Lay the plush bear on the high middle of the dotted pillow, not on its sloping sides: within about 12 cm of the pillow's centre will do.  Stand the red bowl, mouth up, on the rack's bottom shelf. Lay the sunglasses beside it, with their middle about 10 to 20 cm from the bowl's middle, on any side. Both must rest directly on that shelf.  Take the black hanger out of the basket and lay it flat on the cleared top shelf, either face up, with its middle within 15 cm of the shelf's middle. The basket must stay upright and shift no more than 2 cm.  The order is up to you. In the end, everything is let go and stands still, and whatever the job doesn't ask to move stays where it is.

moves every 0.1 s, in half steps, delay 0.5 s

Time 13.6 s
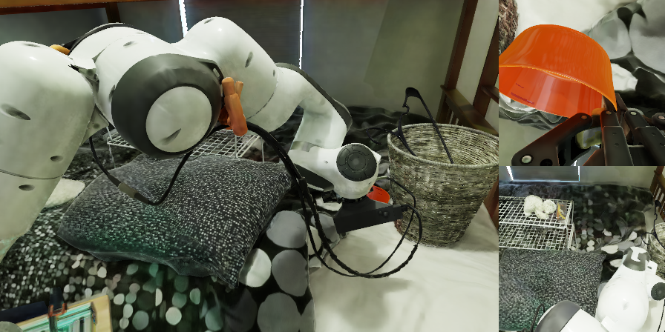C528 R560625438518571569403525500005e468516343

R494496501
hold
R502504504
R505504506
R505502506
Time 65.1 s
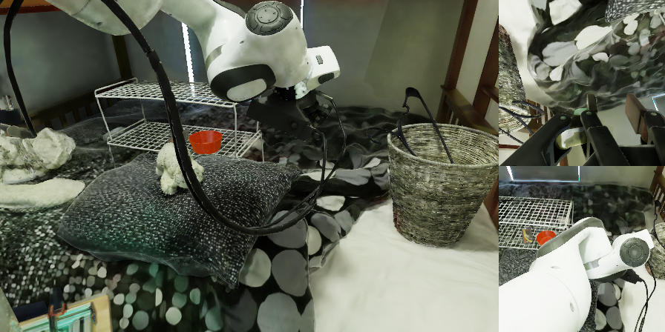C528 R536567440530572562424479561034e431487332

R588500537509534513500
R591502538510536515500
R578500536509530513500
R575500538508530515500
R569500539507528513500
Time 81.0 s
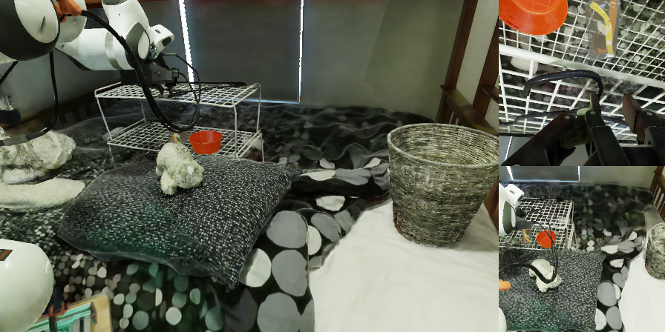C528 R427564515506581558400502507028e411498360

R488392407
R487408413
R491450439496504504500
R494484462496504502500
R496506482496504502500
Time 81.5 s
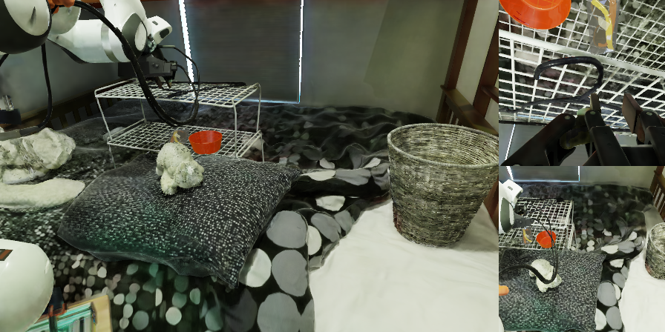C528 R427554509506580560400503506028e411494354

R497514494496504502500
R498510500496506502500
R498504502
R498500504
R500500504
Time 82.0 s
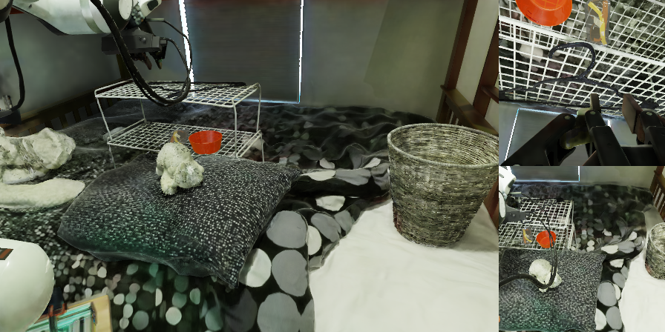C528 R425541498505580560400503505028e412487342

R503498506
R503496506
R503496506
R501498508
R501500506
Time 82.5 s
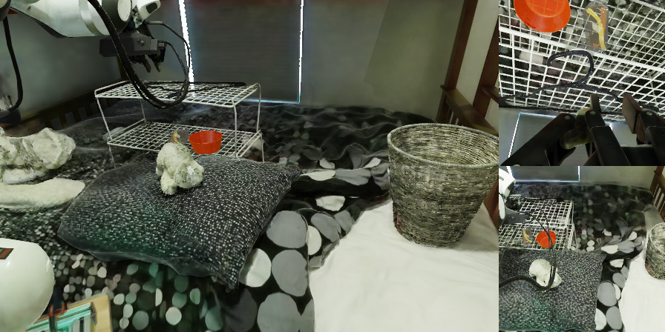C528 R425543498506581558400502507028e412487342

R501502506
R500502504
hold
hold
hold
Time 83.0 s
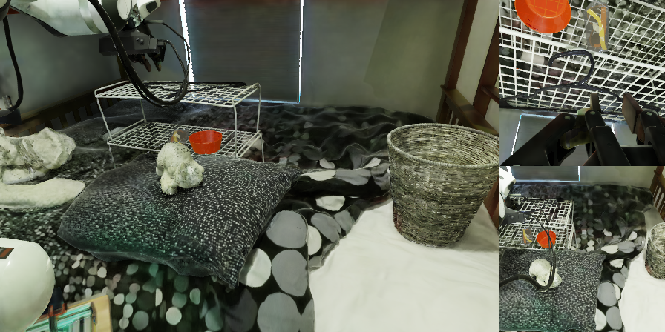C528 R425542498506581558400502508028e412487342

hold
hold
hold
hold
hold
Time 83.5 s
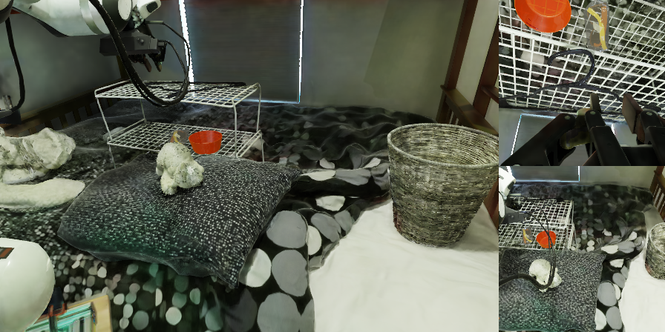C528 R425542498506581558400502508028e412487343

hold
hold
hold
hold
hold
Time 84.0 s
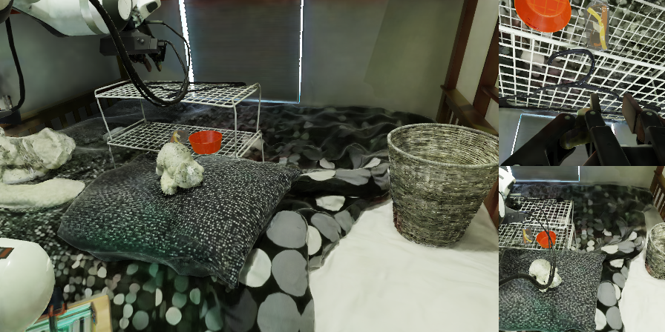C528 R425542498506581558400502508028e412487343

hold
hold
hold
hold
hold
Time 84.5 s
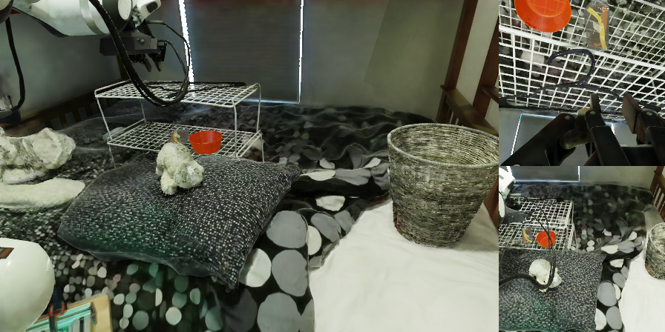C528 R425542498506581558400502508028e412487343

done
